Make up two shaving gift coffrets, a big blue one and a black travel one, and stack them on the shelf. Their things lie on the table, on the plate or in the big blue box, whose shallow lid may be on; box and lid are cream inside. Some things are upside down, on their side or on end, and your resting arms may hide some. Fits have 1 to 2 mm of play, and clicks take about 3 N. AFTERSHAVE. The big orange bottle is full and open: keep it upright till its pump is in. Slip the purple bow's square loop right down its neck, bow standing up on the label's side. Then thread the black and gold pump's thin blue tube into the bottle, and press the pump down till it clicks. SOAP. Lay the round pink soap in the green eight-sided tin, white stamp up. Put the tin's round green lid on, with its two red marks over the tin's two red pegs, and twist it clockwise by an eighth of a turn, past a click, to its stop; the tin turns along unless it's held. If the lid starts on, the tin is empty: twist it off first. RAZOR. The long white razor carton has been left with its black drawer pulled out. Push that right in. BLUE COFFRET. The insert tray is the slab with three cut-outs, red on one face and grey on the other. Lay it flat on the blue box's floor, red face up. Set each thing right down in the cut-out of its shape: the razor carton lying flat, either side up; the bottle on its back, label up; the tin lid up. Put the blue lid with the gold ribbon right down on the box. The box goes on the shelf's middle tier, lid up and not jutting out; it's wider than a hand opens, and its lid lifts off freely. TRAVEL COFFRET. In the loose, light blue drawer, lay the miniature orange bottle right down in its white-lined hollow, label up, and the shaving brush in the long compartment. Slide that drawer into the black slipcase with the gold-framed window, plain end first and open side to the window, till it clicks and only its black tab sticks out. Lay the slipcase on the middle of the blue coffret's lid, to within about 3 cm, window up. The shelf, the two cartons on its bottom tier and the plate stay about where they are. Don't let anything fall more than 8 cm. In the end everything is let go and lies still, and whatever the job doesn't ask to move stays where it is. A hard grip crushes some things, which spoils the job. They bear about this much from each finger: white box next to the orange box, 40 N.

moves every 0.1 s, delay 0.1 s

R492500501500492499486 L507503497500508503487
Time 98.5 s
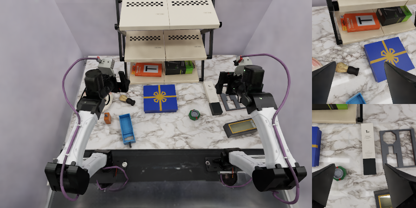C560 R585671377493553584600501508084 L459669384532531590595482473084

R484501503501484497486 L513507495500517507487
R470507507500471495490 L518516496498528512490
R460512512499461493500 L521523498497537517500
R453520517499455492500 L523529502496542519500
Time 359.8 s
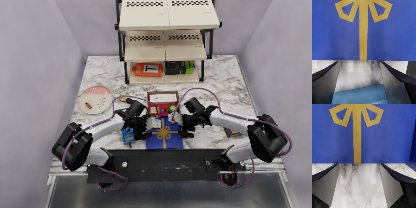C560 R537732342445583498493498600069 L488732339554584504507501400070

R517499487495501496500 L485496486496502502500
R512491489497500497500 L490490488497502502500
R507488492 L495487491498502501500
R502487497499500500500 L500485497500502500500
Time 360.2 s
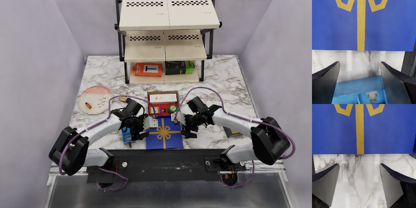C560 R541730340446584496494501600069 L484730338554584503508499400070

R500490501 L502488499
R500494500500500500500 L501493499
R501498500 L500497497
L500499497
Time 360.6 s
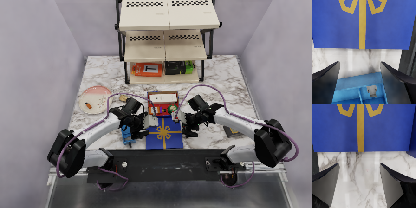C560 R541727340446584496494501600069 L485726339554584504508500400070

L500500497
L500500498
L500500498
hold
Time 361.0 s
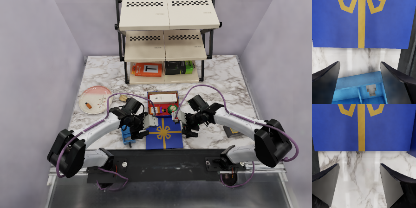C560 R541727340446584496494501600069 L484726338554584503507499400070

hold
hold
hold
hold
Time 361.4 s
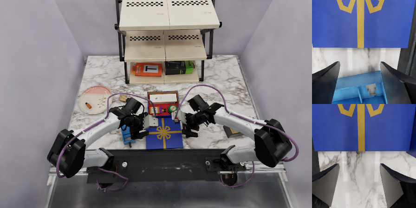C560 R541727340446584496494501600069 L484726338554584503506499400070

R497502503502500501500 L504502502502500498500
R494504505503500502500 L507503506503500497500
R493511505503500502500 L508510506503500497500
R493518504 L507518504
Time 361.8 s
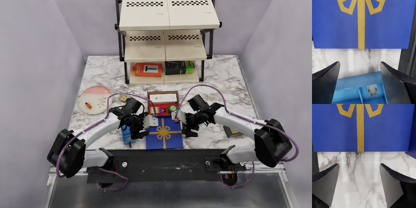C560 R540726341445584497494500600069 L485725339555583504506501400070

R496525500 L504525499500499500500
R499532494497501497500 L501531494497499502500
R500530491496501496500 L501526494497499502500
R500525492496502497500 L501521496498498502500
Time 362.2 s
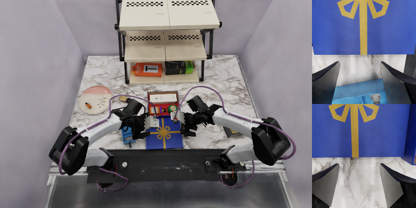C560 R538730342444583498493497600069 L487730339556583504504502400070

R500520494497502497500 L502516497498497501500
R500518494497503497500 L503514496498497502500
R499517493497502497500 L503513496498497502500
R498516493497503496500 L503513495498497503500
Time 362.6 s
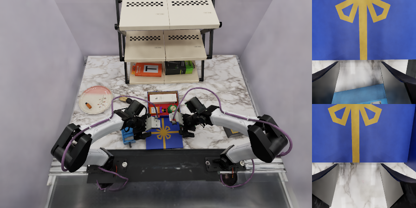C560 R537732342443582498493498600069 L488731339556583503504501400070

R498514493497503496500 L502511497498497503500
R497513493497502496500 L503510497498497503500
R496512493497501497500 L505509497498498502500
R494512493497500498500 L507506498
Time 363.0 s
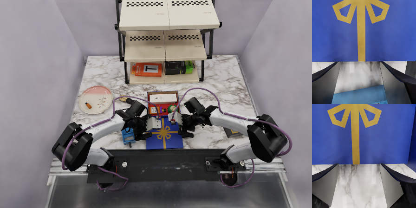C560 R536732342445583499494498600069 L488732339555584503505501400070

R494512493497500498500 L508504499
R495512493497500498500 L508502501
R495512493497501499500 L509502501
R495512493496501499500 L509501501
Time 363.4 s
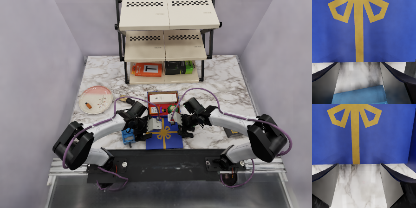C560 R536732342446584499494497600069 L488733338553585502505500400070

R495512493496501499500 L509501501
R495512493496500499500 L509501501
R495512493496500499500 L509501502
R495512493496500499500 L509501502
R495512493497500500500 L509501502
R495512493497500500500 L509501502500499497500
R496512492496500499500 L507501501
R498512491496499499500 L506501500500500498500
R501511492496499499500 L502500500
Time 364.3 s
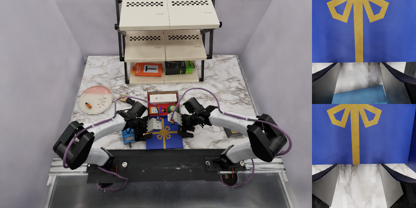C560 R536732342446584499494498600069 L488734338552585502505499400070

R505511492496499499500 L498500500
R509511492496499499500 L494500499
R513511491496499499500 L490499499
R517509488495499498500 L486498495498500499500
R521507485493500497500 L481497492497499501500
R517499485494500497500 L483493490497500502500
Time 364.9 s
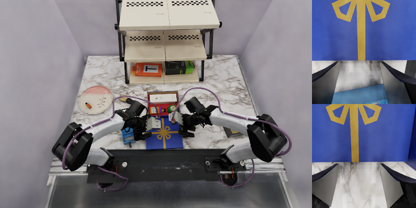C560 R538732342446584498494498600069 L487732339555584503505500400070

R513491487495500498500 L486488491498500502500
R507488491497500499500 L492485495
R502485496499500500500 L496482501501500500500
R499488500 L497487502
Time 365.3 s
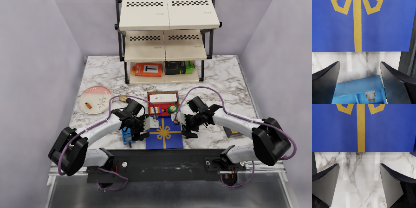C560 R541729340447585496494501600069 L485728337555584502505499400070

R499493500500500501500 L495493500
R500498498 L494498499
R501500497 L494499499
R501500497 L495499500
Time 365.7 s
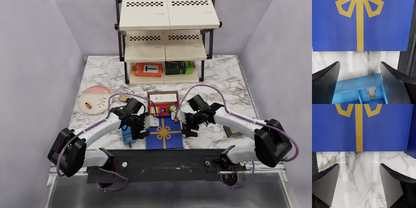C560 R541727341446584497494500600069 L486726338555584502505499400070

R500500498 L495499500
L495499500
R500501498 L496500500
R500501498 L497500499
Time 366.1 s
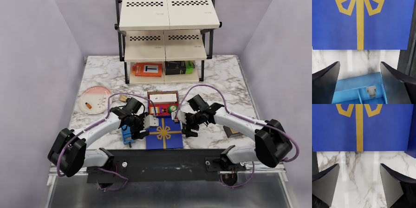C560 R541726341446584497494500600069 L485726338554584502506499400070

R501501498
hold
hold
R501502499
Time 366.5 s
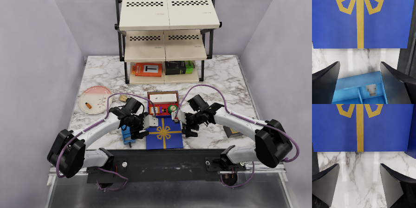C560 R541726340446584497494500600069 L485725338555584502505499400070

R501502499
R501502499
R501502499
R501502499
R501502499
R501502499
R501502499
R501502499
R501502499
R501502499
R501502499
R501502499
R501502499
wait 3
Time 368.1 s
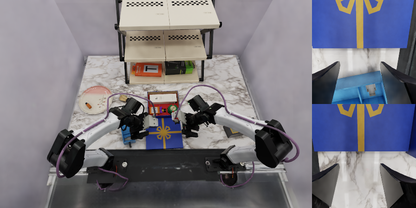C560 R541726340446584496494500600069 L484726338554584502505499400070

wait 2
R498502502 L502501503502500499500
R496503503502500501500 L504502505503500498500
R495508504 L505506506503500498500
R495512505 L506509506503500498500
R496516503 L505514504
R497518502501500500500 L503518501500500500500
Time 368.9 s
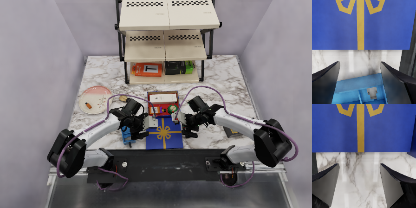C560 R541729340446584497494500600069 L485728338555583503505501400070

R497515501 L502516501
R496510503501500501500 L503511502
R495506504 L504506503
R494504504 L505504503501500500500
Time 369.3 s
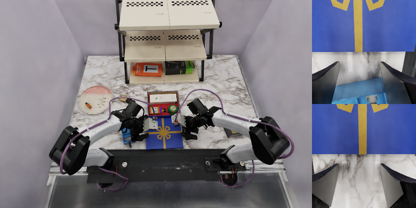C560 R541733339446584496494501600069 L484733337555584503505500400070

R495504502501500500500 L504504502
R496504501 L503504501
R497503501 L502503501
R497502501 L502502501
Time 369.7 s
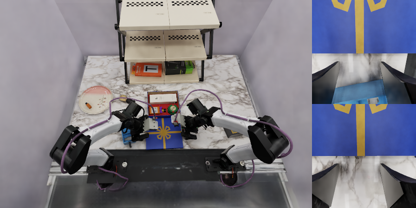C560 R541734340446584496494501600069 L485733338555583503505500400070

R497501501 L502502501
R497501501 L502502501
R497501501 L502502500
R498501501 L502502500
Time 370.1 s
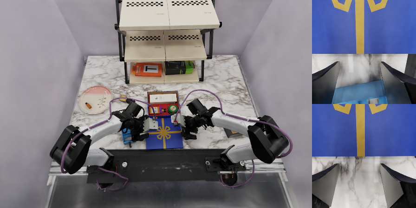C560 R541734340446584496494501600069 L485733338555583503506500400070

R499501502
hold
hold
hold
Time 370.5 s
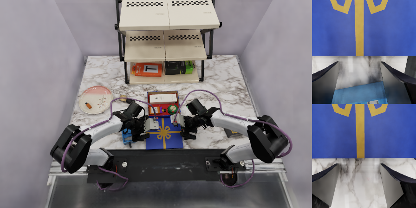C560 R540734340446584497494500600069 L485734338555584503506500400070

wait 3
R500501501 L501500500
R499501501 L502500501
R497501501 L504500501
R495501501 L506499501
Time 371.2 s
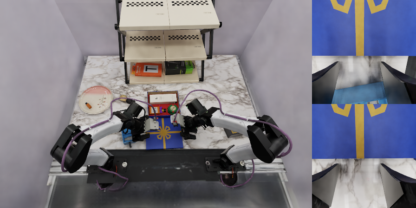C560 R540734340446584497495500600069 L485734338554584503506500400070

R493501500 L508499501
R492501499 L509499502
R491501499 L508499503
R491501499 L508499503
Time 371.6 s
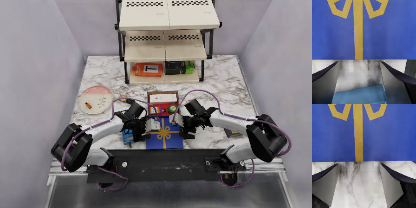C560 R539735340446584498495500600069 L487734338555584503506500400070

R500500500500500500500 L500500500
R500500500 L500500500
R502500500
hold
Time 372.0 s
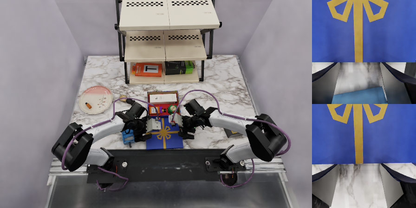C560 R538735340446584498495500600069 L488734338555584503506500400070

R502500499 L498500500
R503500499 L497500500
R502499499 L497499501
R502498498 L497498502
R500497498 L499497502
R499496499 L501496502
R497496499 L503496502
R496496499 L504496503
R494496499 L505496503
R493497499 L507497503
R492497499 L507497503
R492497499500498501500 L507497503
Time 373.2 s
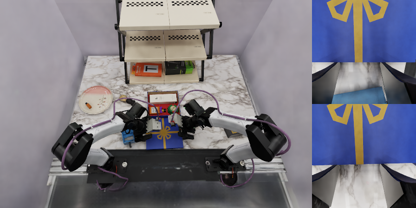C560 R538735340447585498496500600069 L488734337554584503506500400070

R492497499 L507497503
R492497499 L507497503
R492497499 L507497503
R492497499 L507497503
R492497499 L507497503
R492497499 L507497503
R492497499 L508497503
R492497499 L508497503
R493497498 L506497502499501499500
R495497498499497501500 L505497501
R498496498499497501500 L502496502
R501495498499497501500 L499495502
R502494499 L498494502
R504493499499498501500 L497493501
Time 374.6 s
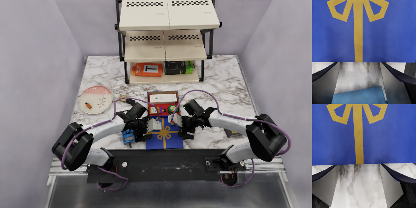C560 R538735340448585499496499600069 L488734337553585504507500400070

R503493499 L497493502
R503492499 L498493502500501498500
R500492499 L501493501
R498492499 L503492501
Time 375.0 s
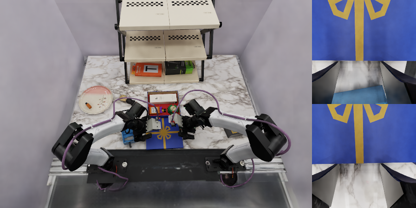C560 R538735340447585498495500600069 L487734338553585503507500400070

R496492500 L505493501
R494493500 L507493501
R493493499 L508493502
R492493500 L509493502
R491493499 L510493502
R491493500 L510493503
R492493501 L509493504
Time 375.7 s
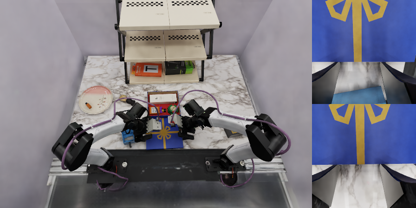C560 R538735340448585498495500600069 L488734337553585503506500400070

R493493501 L508493505
R493493501 L508493505
R493493501 L508493505
R493493501 L508493505
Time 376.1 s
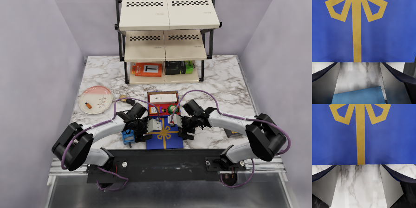C560 R538735340449586497495500600069 L488734337553585503506500400070

R493493502500500503500 L508493505
R492494502501499504500 L507494504
R492494502501499504500 L507494504501501497500
R492495503502499504500 L507494504501501497500
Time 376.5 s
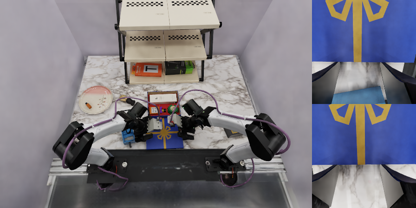C560 R538734339450586497496501600069 L488734337552585502507498400070

R492495503502499504500 L507494504501501497500
R492495503502499504500 L507494504502501497500
R493495503502499504500 L507495504502501497500
R493495503502499504500 L507495504502501497500
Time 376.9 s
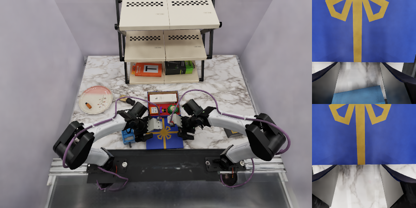C560 R538734339450586497496501600069 L488734337552586501507498400070

R494494501501499503500 L505494503501501497500
R496493500500499503500 L504494501
R495489499500499503500 L505489501
R495485499500498503500 L506485501501501497500
R491477499500498506500 L510477502501502495500
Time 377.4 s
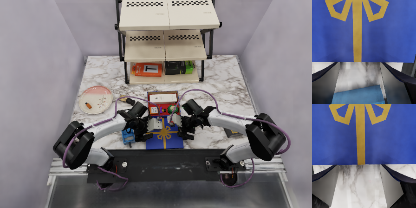C560 R538734339450587496496502600069 L488733337551586501507497400070

R487471500501497508500 L513470503503503493500
R486466503502496509500 L515465506504505491500
R486463505503495509500 L516462509505506489500
R485461517503494509500 L517460521506507488500
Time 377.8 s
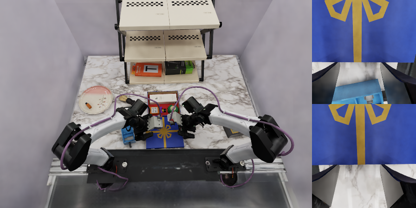C560 R538729339451587495495503600069 L488728337550586500506496400070

R484459528504494509500 L518458533507506487500
R484461541505494509500 L519460545507506486500
R483469547504495508500 L518466551506506487500
R483478548503495508500 L518475551505506487500
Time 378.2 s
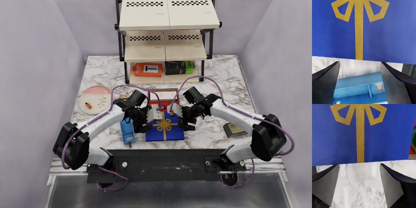C560 R537718348451587498494499600069 L488719347551586504507501400070

R483483546502495508500 L519479547504507487500
R483486547502495508500 L519483546503508487500
R483488547501495507500 L519484546502508487500
R482491546501495507500 L519488542501508486500
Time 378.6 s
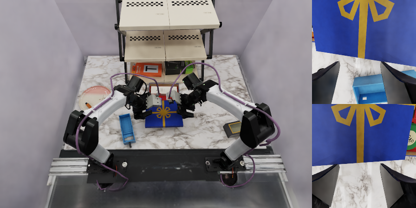C560 R536713365452588502495496600069 L487715365552585510508506401070

R482493544500495507500 L520490537499508486500
R484496537501495507500 L520493528499507487500
R485499532501496507500 L520495522498507488500
R488504517500496506500 L518499506497507489500
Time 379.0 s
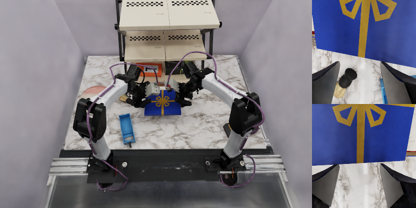C560 R535712380452588504496493600069 L486714381552584514509510401070

R491507506498497505500 L516502496496506490500
R493510498498497504500 L515504489495506490500
R495510498498497503500 L513506488495505491500
R496512497498498503500 L512508487495505492500
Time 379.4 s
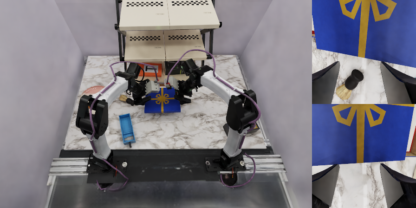C560 R535712384453588505496492600069 L485715385552584514509511401070

R498515497497498502500 L511511486494505493500
R499515497497498502500 L510513484493505493500
R499517496497498502500 L509514483493505493500
R499516495497498502500 L509513482493505493500
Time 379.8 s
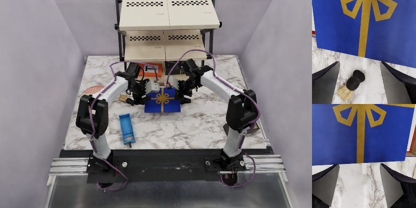C560 R535713384452588505496492600069 L486716386553584515510511401070

R499515494497498502500 L509511482493505494500
R499514494497498502500 L509509483493505494500
R499514494497498502500 L509509483493505494500
R499514494497498501500 L509509483493505494500
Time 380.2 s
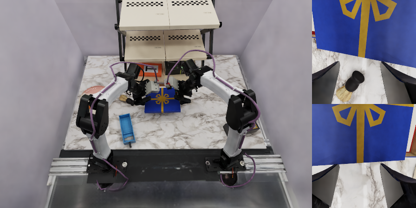C560 R535713384452588505496492600069 L486716385553584514510511401070

R499513494497498501500 L509508483493505494500
R499511494497498502500 L508507484494504494500
R498507496497498502500 L507505487495503495500
R497503497498499502500 L506502491496502496500
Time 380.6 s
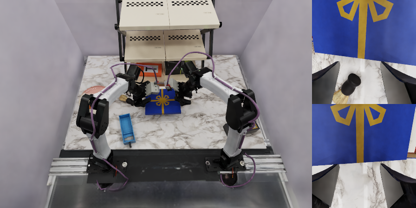C560 R536716383453588504496493600069 L486719383555583510508507401070

R497500498 L505499497499501497500
R496498498 L504498499
R496497498 L503498499
R496497497 L503497500
